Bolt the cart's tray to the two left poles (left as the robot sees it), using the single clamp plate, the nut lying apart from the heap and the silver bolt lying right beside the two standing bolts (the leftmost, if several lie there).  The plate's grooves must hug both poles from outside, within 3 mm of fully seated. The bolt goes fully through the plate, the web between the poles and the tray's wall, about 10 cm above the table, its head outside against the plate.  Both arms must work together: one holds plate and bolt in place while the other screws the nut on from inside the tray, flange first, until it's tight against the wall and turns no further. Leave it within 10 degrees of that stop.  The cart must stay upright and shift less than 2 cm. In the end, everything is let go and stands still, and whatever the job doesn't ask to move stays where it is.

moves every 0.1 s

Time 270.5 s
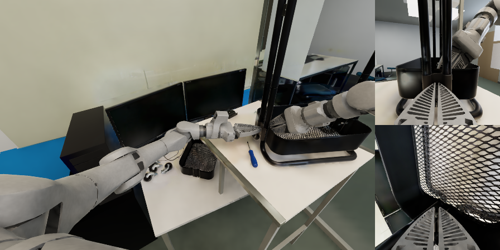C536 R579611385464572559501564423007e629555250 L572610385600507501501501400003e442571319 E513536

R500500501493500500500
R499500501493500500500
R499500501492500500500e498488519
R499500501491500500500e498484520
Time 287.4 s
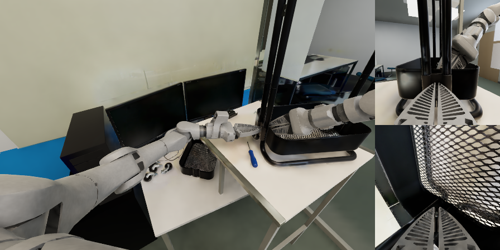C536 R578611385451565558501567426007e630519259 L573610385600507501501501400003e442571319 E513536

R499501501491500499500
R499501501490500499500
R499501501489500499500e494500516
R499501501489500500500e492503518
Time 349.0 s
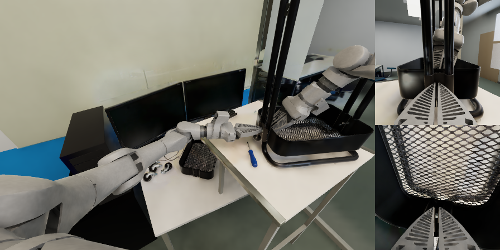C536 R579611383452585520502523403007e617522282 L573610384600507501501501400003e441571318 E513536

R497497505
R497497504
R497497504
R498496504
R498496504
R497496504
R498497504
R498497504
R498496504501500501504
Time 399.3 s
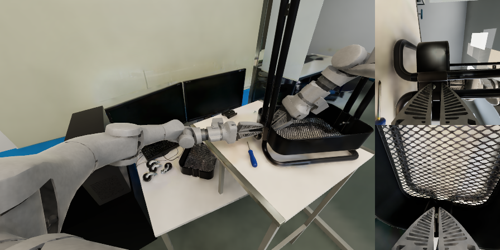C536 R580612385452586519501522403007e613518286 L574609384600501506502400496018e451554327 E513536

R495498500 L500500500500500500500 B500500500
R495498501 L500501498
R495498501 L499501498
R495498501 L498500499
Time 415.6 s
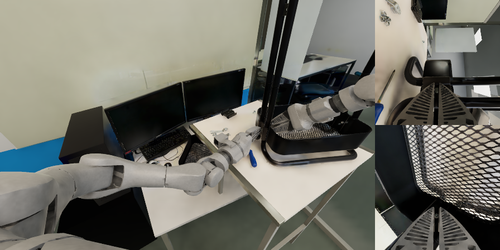C536 R579611385451570551501560420010e627514265 L572611386576504565503400502007e432570317 E513536

R501500499511500501500
R501500500509500500500e511518480
R501501499506500500500e509518483
R501502499504502502500
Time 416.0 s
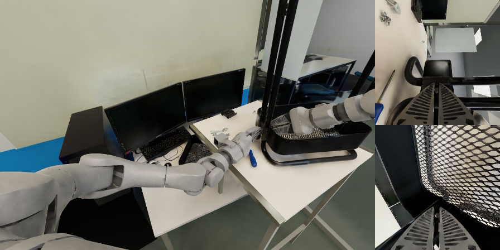C536 R579610385451564559501569427011e630518259 L572611386576504565503400502007e432570317 E513536

R500502499
R500502499
R500502499
R500502499
R500502499
R500502499
R500502499
R500502499
R500502499
R500502499
R500502499
R500503499
R500503499500500499496
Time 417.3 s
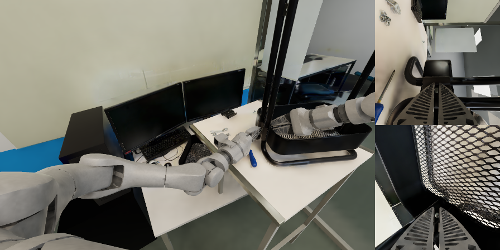C536 R579610385451563560500569428009e630519258 L572611386576504565503400502007e432570317 E513536

R500503499
hold
hold
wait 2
R499501499 L501500500
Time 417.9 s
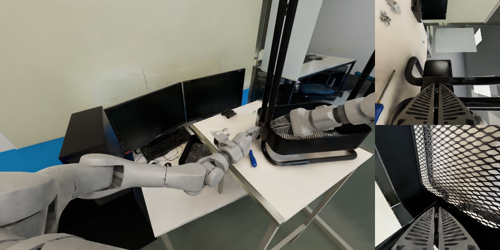C536 R579611385451563560500569428008e630519258 L572611386576504565503400502007e432570317 E513536

hold
Re501507498 L502500500
Re501507498
R499502499
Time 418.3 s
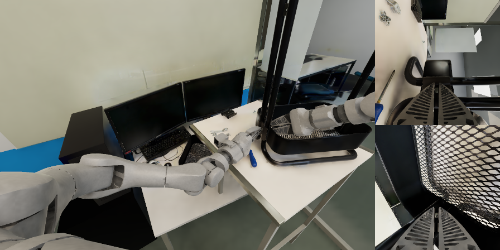C536 R579610385451563561501569428008e631520257 L572611386576504565503400502007e432570317 E513536

R498502499
R498502499
R499502499
R499502499
R498502499
R498502499
R499502499
R499502499
R498502499
R498502499
R498501499498499500500
R497500500497499500500
R497500500494499500500 L502500500
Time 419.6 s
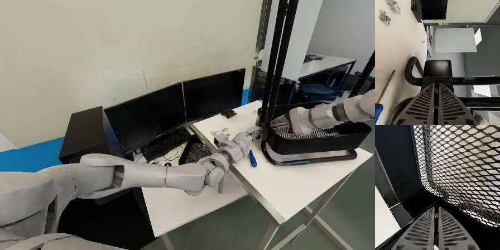C536 R579611385451565558501567426008e630520259 L572611386576503565503400502007e433570317 E513536

R496500500492500500500
R496500501490499500500
R496499501488499500500
R496499501488499500500
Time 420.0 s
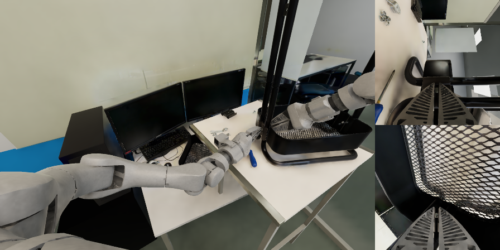C536 R579611385452574547501554416008e627518265 L572611386576503565503400502008e433570317 E513536

R496499501489499500500
R496499501489499500500
R496499501489499500500
R496500502489499500500
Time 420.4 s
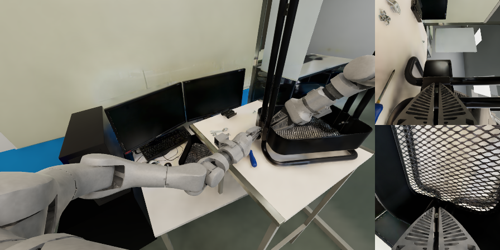C536 R579611385452581534501539408008e623518274 L572611386576503565503400502008e433570317 E513536

R495500502489500500500
R495500502490500500500
R495500502491500500500
R495500502493500501500
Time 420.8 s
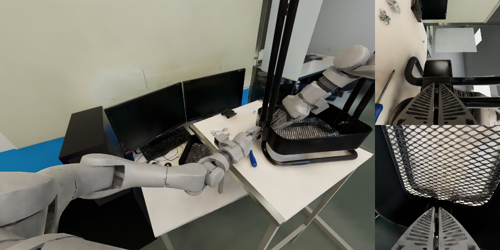C536 R579611385452585522501525403008e617521282 L572611386576503565503400502008e433570317 E513536

R495501502495500501500
R495501502
R495500502
R496500501
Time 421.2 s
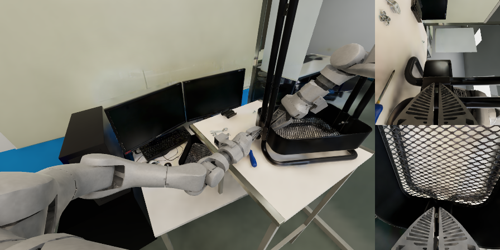C536 R579611385452586519501522403008e615523285 L572611386576503565503400502008e433570317 E513536

R496500501
R496499501
R496499501
R496500501
R496500501
R496499501
R496499501
R496500501
R496500501
R495499502 L500499500
R495500502 L499499500
R494500502
R495500502 L499500499
R496500501
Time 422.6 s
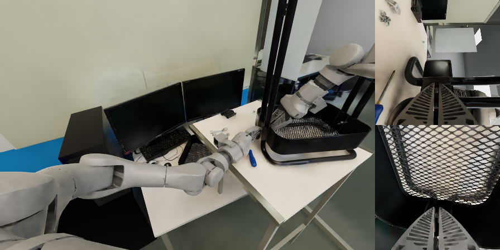C536 R579611385452586519502522403008e615523285 L572611386576504565503400502008e432570317 E513536

R497500500e499493501 L500499499
R498500499500500501504e499492501 L500499499
R499498499 L500499499
hold
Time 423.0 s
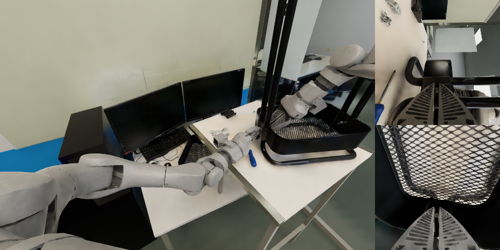C536 R578611385451585519501522403008e615521285 L571611386576504565503400502008e432570317 E513536

R501499500502500500500
R502499500504500500500
R501499499503500500500
R502500499507500500500
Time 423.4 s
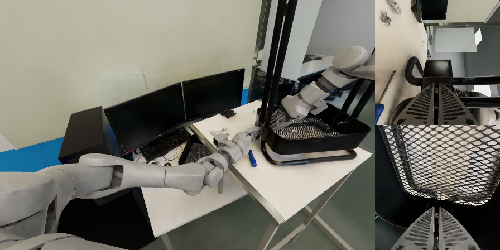C536 R578611385451584523501527404009e617519282 L571611386576504565503400502008e432570317 E513536

R502500499511500500500
R501499499514500500500
R501498499515500500500
R501497499516500501500
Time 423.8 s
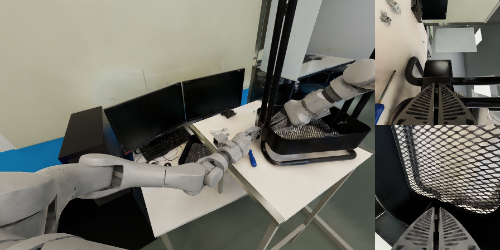C536 R579612385451578540501546411009e623514272 L571611386576504565503400502008e432570317 E513536

R501498500516500501500
R501498500514500501500
R501498500513500501500
R501498500511500500500e512515478
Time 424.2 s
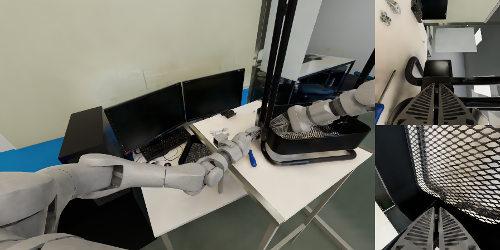C536 R578611385451568554502563422010e628515264 L571611386576504565503400502008e432570317 E513536

R501499500510500500500e511517479
R501501500507501501500
R500502499504501501500
R500502499
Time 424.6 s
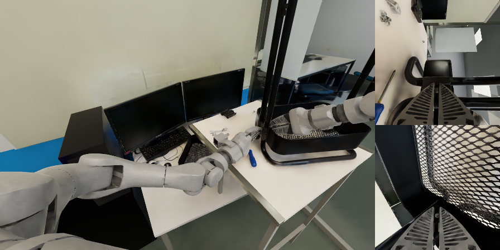C536 R578610385451563560501570428010e630519258 L571611386576504565503400502008e432570317 E513536

R500502499
R500502499
R500502499e501505498
R500502499e501505498
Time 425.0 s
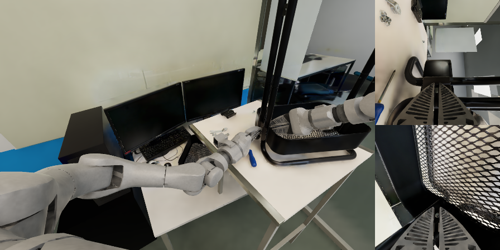C536 R578610385451563560501570428010e630520258 L571611386576504565503400502008e432570317 E513536

R500503499
R500502499
R500502499
R500502499
R500502499
R500503499
R500503498
R500503498
R500503499
R500503499499500499496
R500503499
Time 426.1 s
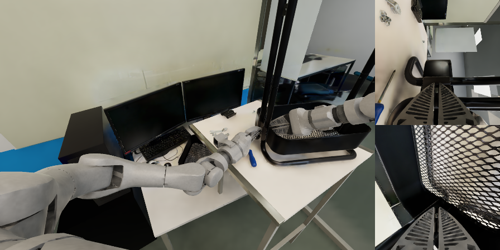C536 R578611385451563560501570428007e630520258 L571611386576504565503400502008e432570317 E513536

hold
hold
hold
R500501499499500500506
R499500500497500500500 L501500500
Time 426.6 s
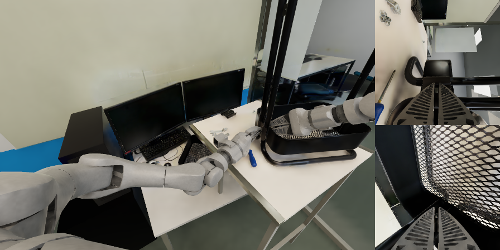C536 R578611385451564560500569427007e630520258 L571611386576504565503400502008e432570317 E513536

hold
R498500500496499499500 L502500500
R497499500493500499500
R497499500494500500500
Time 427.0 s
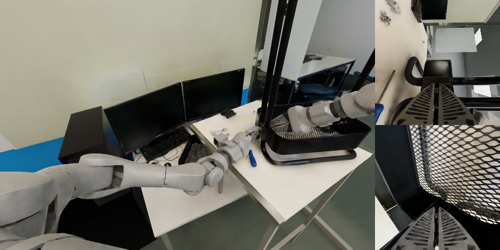C536 R578611385452568555500563422007e629519261 L572611386576504565503400502008e432570317 E513536

R497499500493499500500e496501511
R497499501490499500500
R497500501489499500500
R497500501489499500500
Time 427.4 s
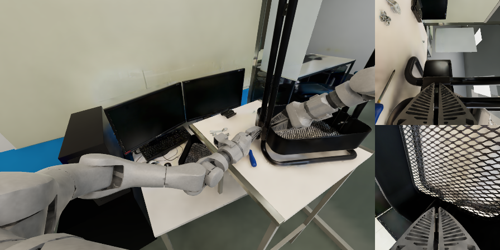C536 R579611385452576544501551414007e626518267 L572611386576504565503400502008e432570317 E513536

R497500501488500500500
R497500502488500500500
R496500502489499500500
R497500502489499500500
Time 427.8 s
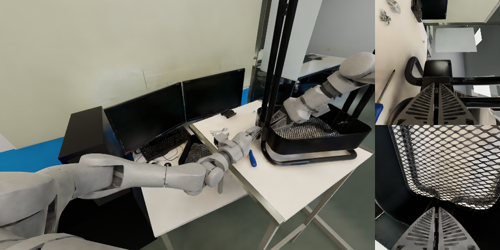C536 R579611385452582530501535406007e621519276 L572611386576504565503400502008e432570317 E513536

R497500502490500500500
R497500502491500500500
R496501502493500500500
R496501502495500500500
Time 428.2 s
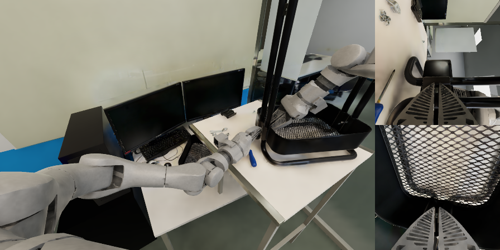C536 R579611385452586520502523403007e616522284 L572611386576504565503400502008e432570317 E513536

R496500502
R496500502
R497500502
R497500501
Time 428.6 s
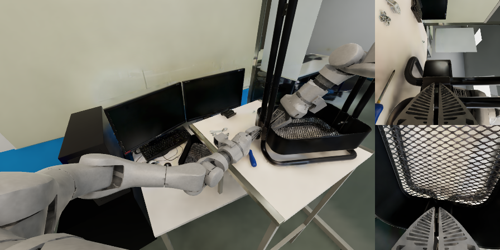C536 R579611385452586518502522402007e615523285 L572611386576504565503400502008e432570317 E513536

R497500501
R497500501
R497500501
R497500501
R497500501
R497500501
R497500501 L500501499
R497500501 L499501499
R498500501501501501514
R499500500501501501505 L499500499
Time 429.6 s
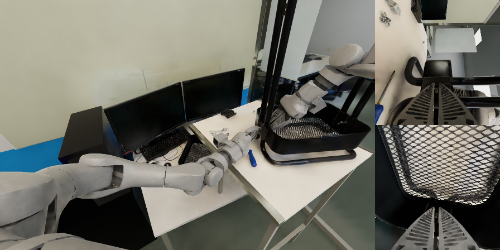C536 R578611385452585519501523403008e615523285 L571611386576503565503400502008e432570317 E513536

R501500499
R502501499501500500500
R503501499503500500500e503489495
R503500499503500500500e503488496
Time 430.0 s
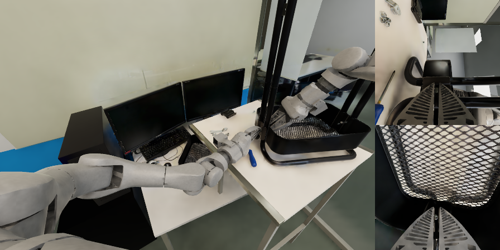C536 R579612384451584521501525403010e617521282 L571611386576503565503400502008e432570317 E513536

R501497501507499499500
R501498502512500500500
R502499499514500500500
R502498499515500501500
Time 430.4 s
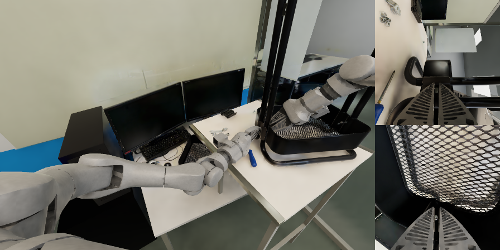C536 R578612385451580535501541409010e622516275 L571611386576503565503400502008e432570317 E513536

R501497500516500501500
R502497500516500501500
R502497500515500500500
R502498500513501500500
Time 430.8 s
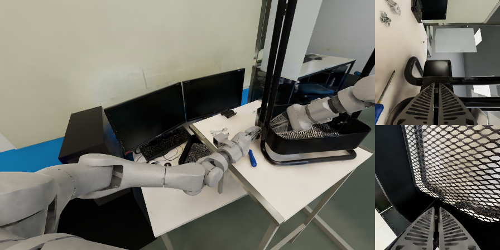C536 R578612385451570551502560420010e627516265 L571611386576503565503400502008e432570317 E513536

R501498501511501500500e511513478
R501498501510500500500e510516480
R502502499506501501500
R501502499504501501500
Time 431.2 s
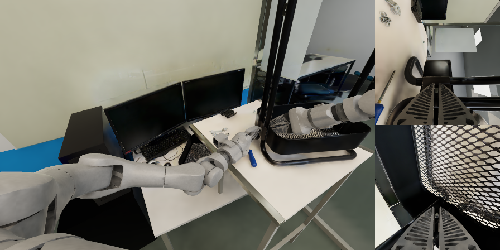C536 R578610385451564559501569427010e630519259 L571611386576504565503400502008e432570317 E513536

R501502500
R501502500
R501502499
R501502499
R501502500
R501502500
R501502499
R501502499
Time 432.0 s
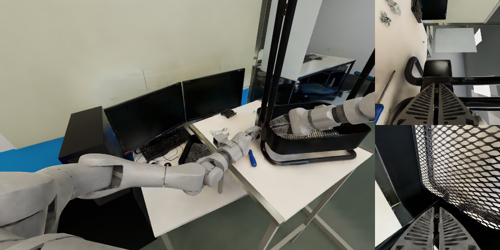C536 R578610385450563560501570428010e630520258 L571611386576504565503400502008e432570317 E513536

hold
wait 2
R500501498
hold
hold
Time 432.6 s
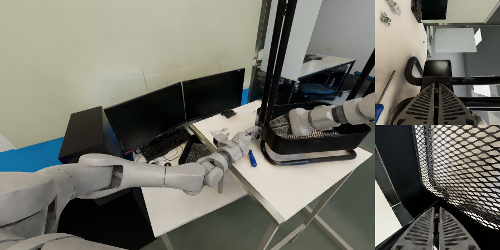C536 R578611385451562561501570429010e630520258 L571611386576504565503400502008e432570317 E513536

R500501499499500500496
hold
hold
hold
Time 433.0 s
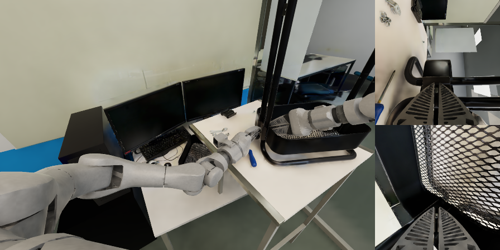C536 R578611385451563560501570428007e630520258 L571611386576504565503400502008e432570317 E513536

hold
R500500500499500500500 L501500500
R499499500497500500500 L502500500
hold
R498498500495500499500
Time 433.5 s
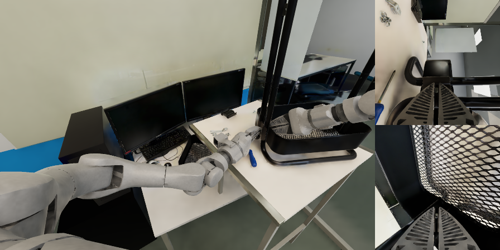C536 R578611385451565558500567426007e630519259 L571611386576504565503400502008e432570317 E513536

R497498501492500499500 L502500501
R497498501494499500500e497500508
R496497501493499500500e496502510
R496498501490500501500
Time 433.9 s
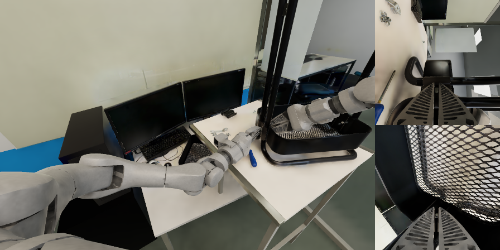C536 R579611385452572550501558418007e628519263 L572611386576504565503400502008e432570317 E513536

R496498502489500501500
R496498502489499500500
R496498502489499500500
R496498502489499501500
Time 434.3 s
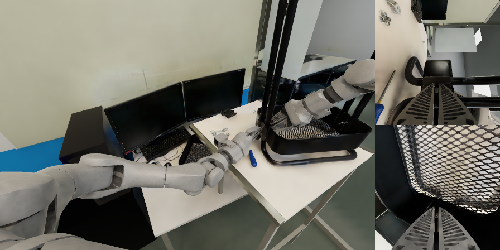C536 R579611385452579537501543410007e624518272 L572611386576504565503400502008e432570317 E513536

R496498502489500501500
R495498503489500500500
R495498503490500500500
R495498503491500501500
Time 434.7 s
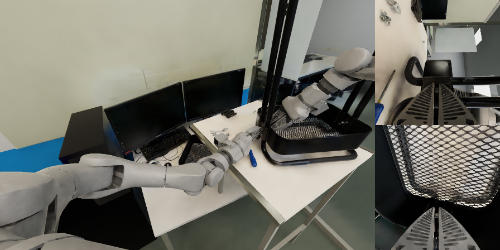C536 R579611385452585524501528404007e618520280 L572611386576504565503400502008e432570317 E513536

R495498503493500501500
R495498503495500501500
R495498503
R495498503
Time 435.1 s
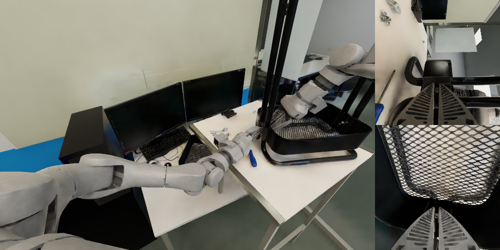C536 R579611385452586518502522402007e615523285 L572611386576504565503400502008e432570317 E513536

R495498503
R495498503
R495498503
R496498503
R496498503
R495498503
R495498503
R496498502
R496498502 L499500500
R496498501 L498499500
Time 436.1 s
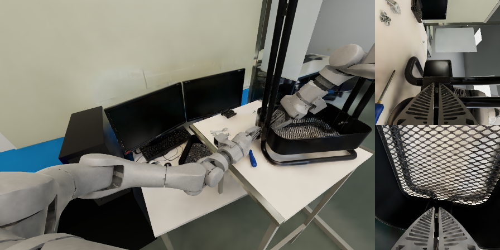C536 R579612385452586519501522402007e615523285 L572611386576504565503400502008e432570317 E513536

R497498500501500501504
R499498499
R499498499 L500500501
R500498500502500500500
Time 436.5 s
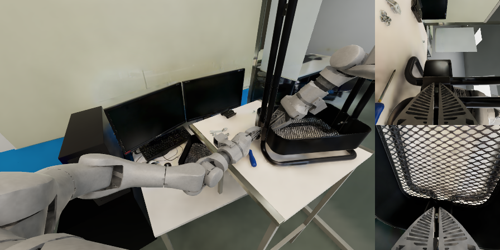C536 R578612385452585520501523403008e616523284 L571611386576504565503400502008e432570317 E513536

R501498500504499500500e504488495
R501498500e502489497
R499495502507499501500
R498495504512500501500
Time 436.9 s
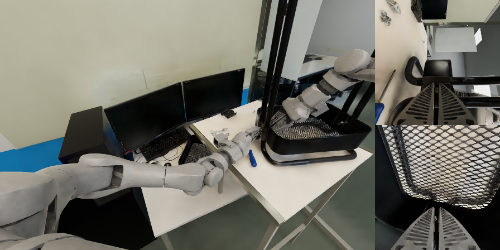C536 R579613384452584526502530405009e618519280 L572611386576504565503400502008e432570317 E513536

R498494502515500501500
R499493501516500502500
R499493501516500502500
R499494502516500501500
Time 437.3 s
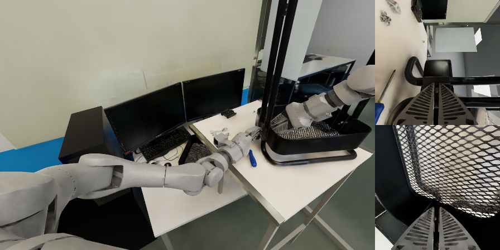C536 R579613384452576543502551414010e625516269 L572611386576504565503400502008e432570317 E513536

R499494502515500501500
R499494502514500502500
R498494502512501502500e511513479
R498495502510501501500e509515481
